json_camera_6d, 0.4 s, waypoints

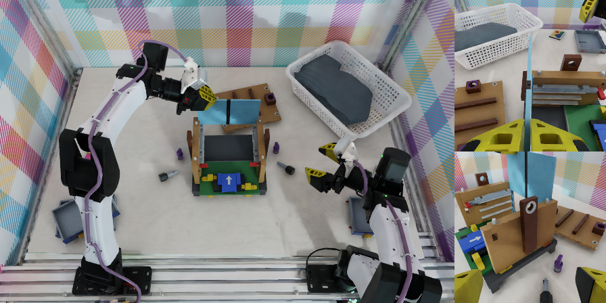R 228 24 880, -78 -39 48, 59 -70 39, 68. L -41 -138 921, 92 18 34, 2 86 -51, 4. Camera 967, -1 -50 -87
{"right": {"position": [0.228, 0.024, 0.880], "rotation": [-0.183, -0.593, -0.784, 0.593, -0.703, 0.393], "gripper": 0.068}, "left": {"position": [-0.041, -0.138, 0.921], "rotation": [0.387, -0.478, -0.788, 0.024, 0.860, -0.509], "gripper": 0.004}}

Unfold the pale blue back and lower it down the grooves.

{"right": {"position": [0.227, 0.023, 0.881], "rotation": [-0.189, -0.593, -0.783, 0.590, -0.706, 0.392], "gripper": 0.069}, "left": {"position": [-0.041, -0.140, 0.914], "rotation": [0.375, -0.471, -0.798, 0.010, 0.863, -0.505], "gripper": 0.000}}
